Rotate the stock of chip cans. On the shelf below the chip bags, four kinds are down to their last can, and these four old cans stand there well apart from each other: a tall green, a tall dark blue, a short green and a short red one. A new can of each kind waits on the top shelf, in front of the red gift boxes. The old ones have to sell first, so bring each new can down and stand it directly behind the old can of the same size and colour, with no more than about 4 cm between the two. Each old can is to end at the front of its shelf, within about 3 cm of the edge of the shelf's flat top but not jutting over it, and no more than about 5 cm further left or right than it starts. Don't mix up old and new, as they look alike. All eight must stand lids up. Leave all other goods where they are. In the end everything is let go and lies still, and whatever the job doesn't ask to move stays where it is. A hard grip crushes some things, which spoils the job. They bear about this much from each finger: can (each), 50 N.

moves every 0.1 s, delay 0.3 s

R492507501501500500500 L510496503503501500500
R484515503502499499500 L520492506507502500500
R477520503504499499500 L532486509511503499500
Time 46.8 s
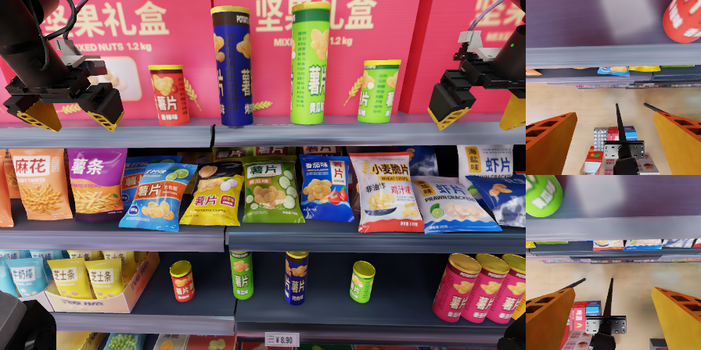C524 R583524346502590544600501494093 L421523353503589546600501493093

R476516503507500498500 L537481510515503498500
R479511504510502497500 L537475509518501498500
R487505506510504497500 L526477507516498498500
R485509507510504498500 L526476509517498498500
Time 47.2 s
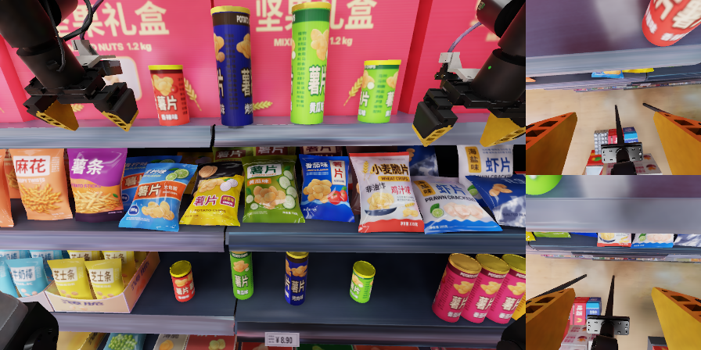C524 R577532346498591541600503498093 L429522355507587549599500486093

R482514509510504498500 L528476511518498497500
R475521508511503498500 L535475512519499497500
R482513508510504498500 L526476510517498497500
R483511510512505498500 L525473510518497496500
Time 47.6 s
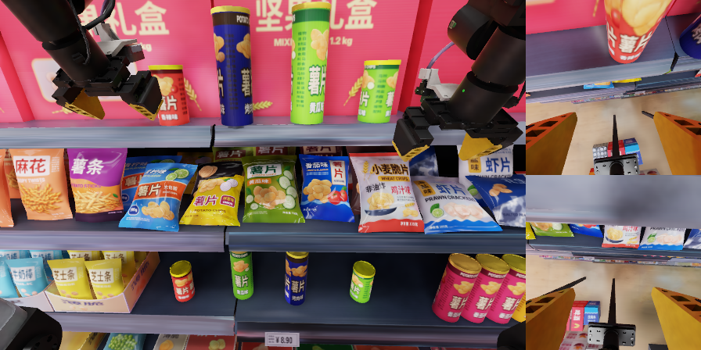C524 R570539346499590545600501500093 L440518357511580559598501481093

R483512512513505498500 L527472510519497495500
R477519511513504498500 L535470510521499495500
R483513511512505499500 L526472509518498495500
R483510514513506500500 L524471509519496494500
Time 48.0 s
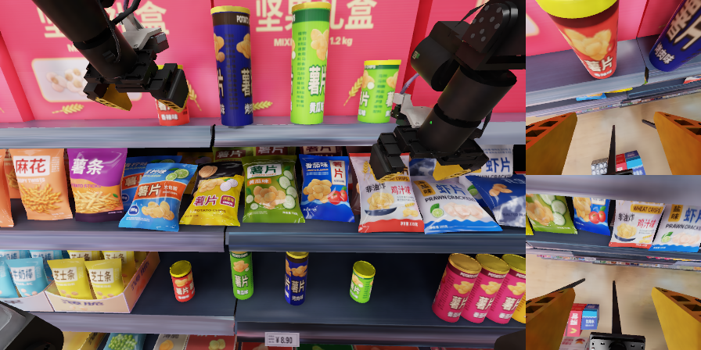C524 R561548346500588547600499503093 L452515359515573567597502476093

R481511516514506500500 L527469508519496493500
R476517515514504500500 L535469507521498493500
R482512514512505500500 L527470507518497493500
R481512517513505501500 L525471508518496493500
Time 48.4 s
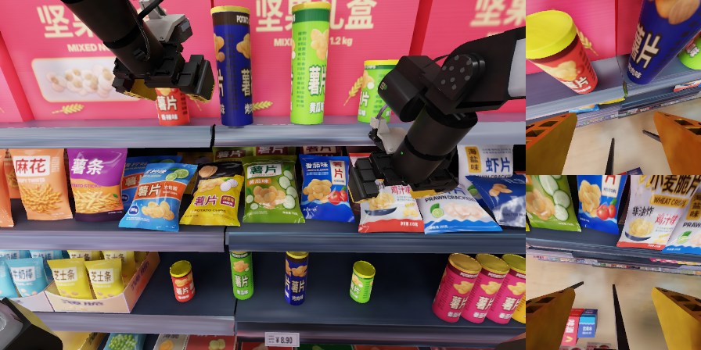C524 R554557346501586551600497504093 L463512360520563575596503472093

R478515520513506500500 L528470508518496492500
R473522519512505500500 L537472507519497492500
R479516517510505500500 L530477507515496493500
R480514518512506501500 L530478508515496492500
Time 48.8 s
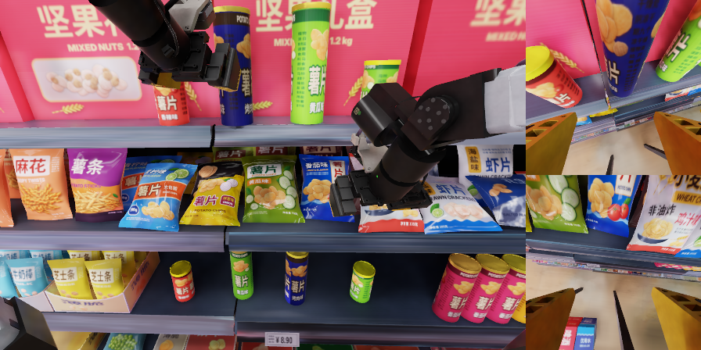C524 R546565348501582557600496505093 L474507360525551582595504469093

R477513519513506501500 L531476507516495492500
R472520518513505501500 L537473505517496491500
R478516515511505501500 L530476505515496492500
R479514516513505502500 L529477507515496492500
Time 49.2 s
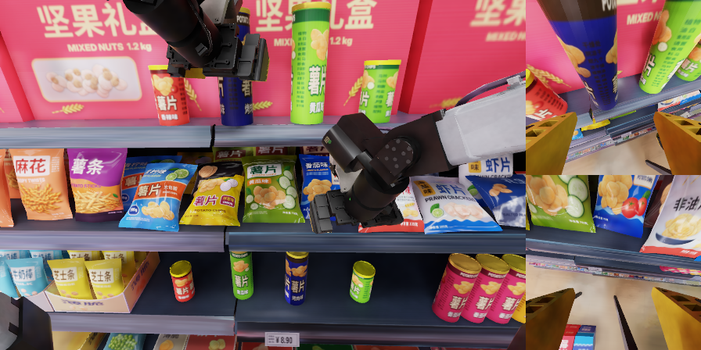C524 R539573350502580560600494506093 L485503360528542587594505467093

R476514516514505502500 L530475509515496492500
R471520516514505502500 L538474508516497492500
R477516513512505502500 L532478507514497494500
R478514513513505502500 L528474506514497493500
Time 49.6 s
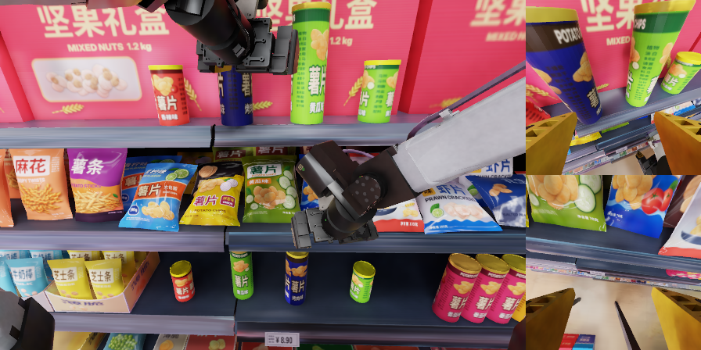C524 R530583353502576565599492506093 L498499360531528591594504467093

R477514514515505503500 L525469505515497491500
R472521512515504502500 L528466505515497490500
R479516511513505502500 L523469504513497491500
R478514512514505503500 L513472502510497492500
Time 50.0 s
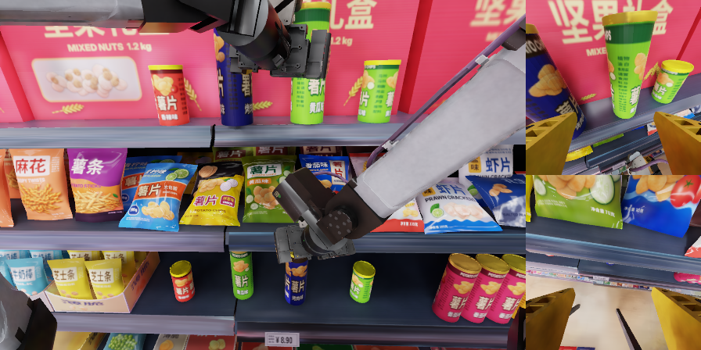C524 R521591355502571570599491506093 L509499362532519593594506466093

R475512514516505505500 L501473501508497493500
R475511513515505505500 L497474500506497493500
R471512514515504505500 L497477499505497494500
R467510518517504507500 L497480499504498494500
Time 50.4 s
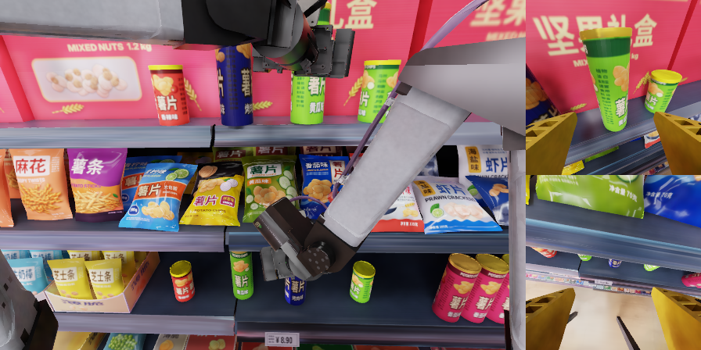C524 R515602355503566575599488506093 L517498363533511594594507467093

R469508517517504507500 L498480499504498494500
R471513515517504506500 L499483499503499495500
R472514516517504506500 L499489499502499497500
R473511516516504506500 L500496500
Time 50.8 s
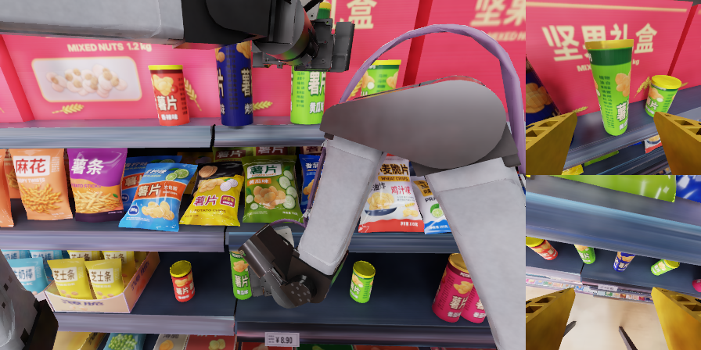C524 R508612356502560580599488507093 L517495363531507595595505468093

R474513516516503505500
R474514517517503505500 L501503500
R476514516516503504500 L501503500
R478517516516503503500 L501503500
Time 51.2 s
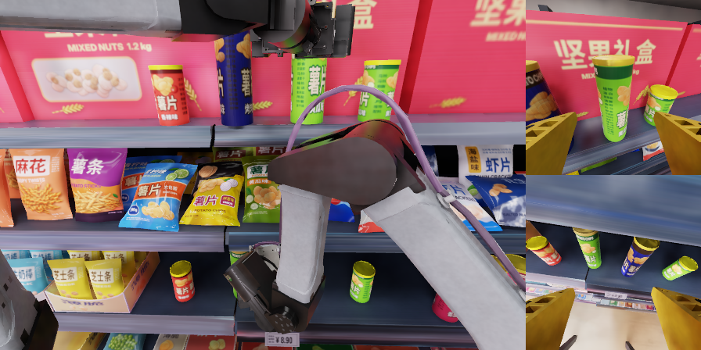C524 R500621359500552585599490505093 L516491363530503595595502469093

R477517517517502503500 L501503500
R479514516517502504500 L501503500
R481515518517502503500 L501503500
R481514522517502504500 L501503500
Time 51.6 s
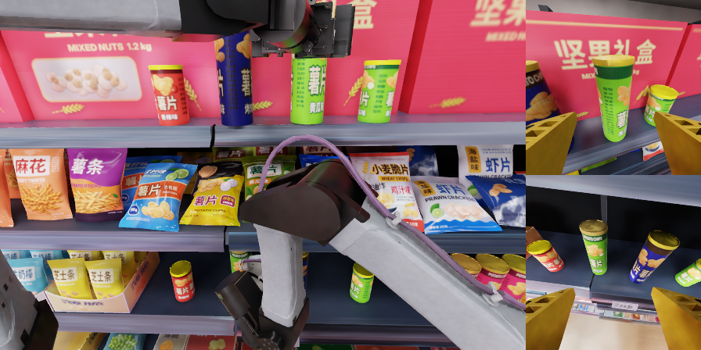C524 R493630363499542591600493505093 L516491363530503595595502469093

R482511522516502504500 L501503500
R487508524514502503500 L501503500
R492504525513503502500 L501503500
R495500523511503503500 L500503500
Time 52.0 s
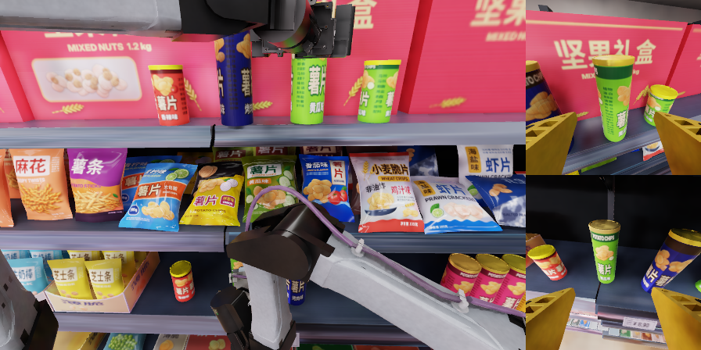C524 R485639369496530595600496506093 L516491363530503595595502469093

R499500521510503502500 L500502500
R501502517508502501500 L500502500
R499504515508501501500 L500502500
R500504513507501501500 L500502500
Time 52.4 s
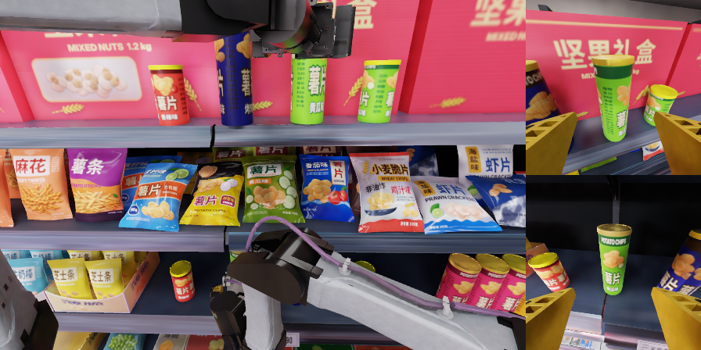C524 R480642375494520598600498506093 L516491363531504595595502469093

R500504511506500501500 L500502500
R499502509505500501500
R499502508505499501500 L500502500
R499502509505499502500
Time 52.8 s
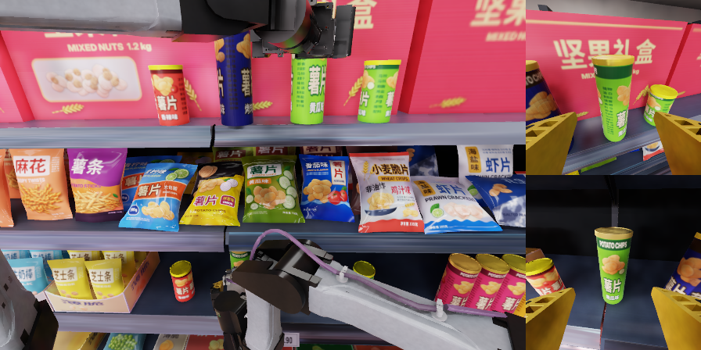C524 R480644380496513599600499504093 L516491363531504595595502469093

R499503509505499502500
R500503507504499501500
R500502504503499501500
R500501502
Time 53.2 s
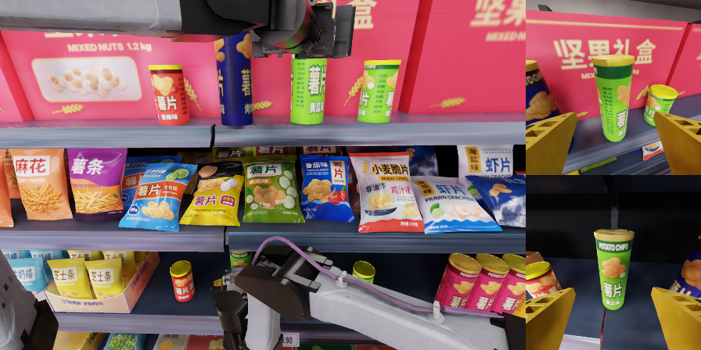C524 R480644383496509599600499504093 L516491363531504595595502469093

hold
hold
hold
hold
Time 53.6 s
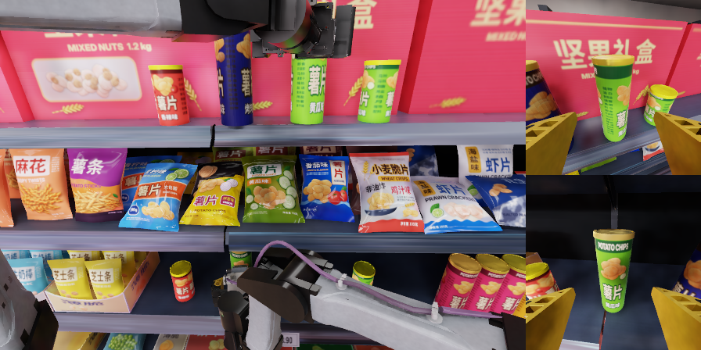C524 R480645384496508600600499504093 L516491363531504595595502469093

hold
hold
R499498501
hold
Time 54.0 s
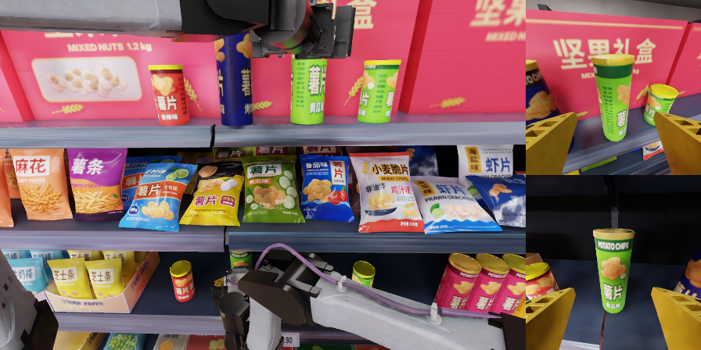C524 R480645384496507600600500504093 L516491363530504595595502469093

hold
hold
R499499512 L504498511
R497498524 L508497523
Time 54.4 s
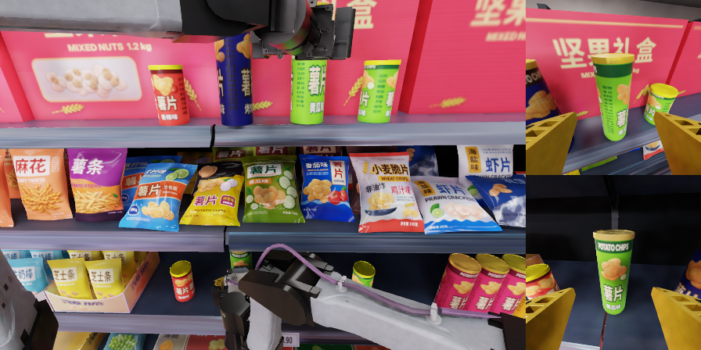C524 R480645385495506600600500505093 L516491363530504595595503469093

R497498534 L512496533
R498503535498500497500 L511493537
R499510523496499495500 L506489526502501497500
R498516516495498494500 L505487520502502497500
R497518513495498493500 L505485517502502497500
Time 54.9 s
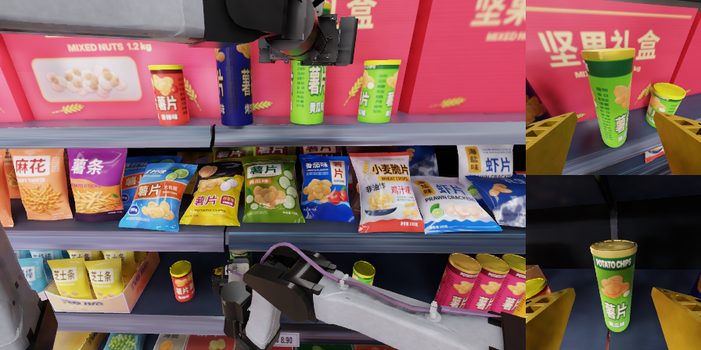C524 R479641393496502600600506503093 L519494369530506595595504470093

R496516514495498494500 L505483519503501497500
R496513513496499494500 L504487518502501498500
R499511510496499495500 L502490514
R499511508496499495500 L502489511
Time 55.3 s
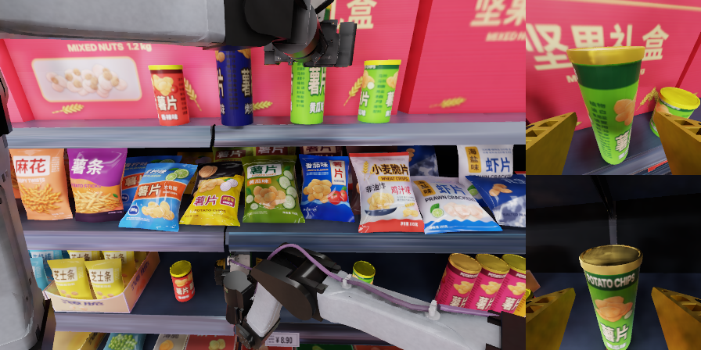C524 R479641400496502600600505504093 L522494376530506595595503470093

R499512506495499495500 L501488510502500498500
R498511507496499496500 L501488511502500498500
R498510508496500496500 L501489512502500498500
R499510507496500496500 L500490512
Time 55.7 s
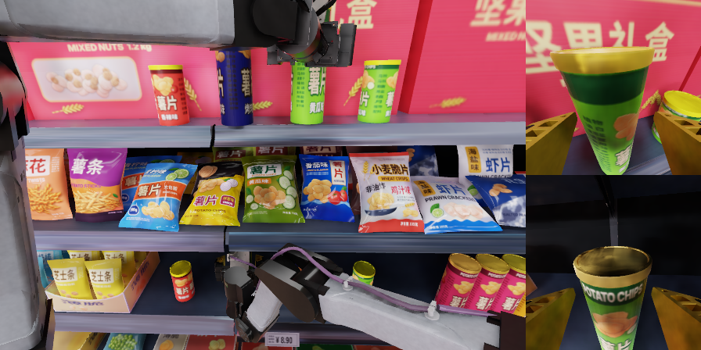C524 R479642403496502600600504504093 L523494379531506595595504469093

R500511505496500496500 L499490509
R500512502496499496500 L499489506
R500511501496499496500 L499488505502500498500
R500511500496499496500 L499488504502500498500
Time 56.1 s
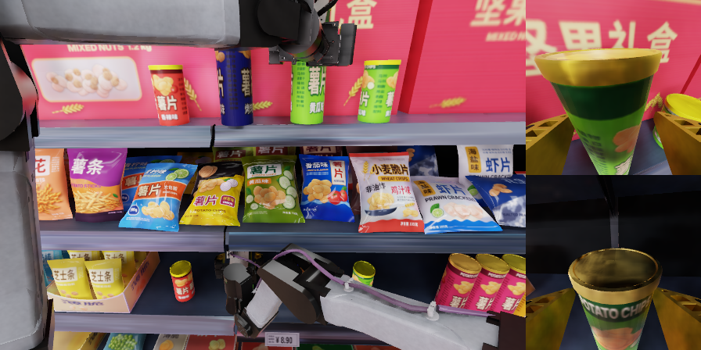C524 R478641406496502600600504504093 L524494381531506595595503469093

R499510500497500497500 L499488504502500498500
R499509499497500497500 L498491504
R500509499497500497500 L499495503
R500508499497500497500 L500498502
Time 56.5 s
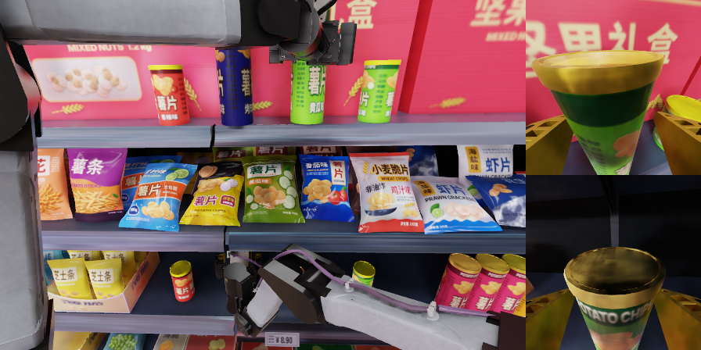C524 R478642406496503600600503504093 L524493382531506595595503469093

R500506499498500498500
R500504499
R500502499
hold
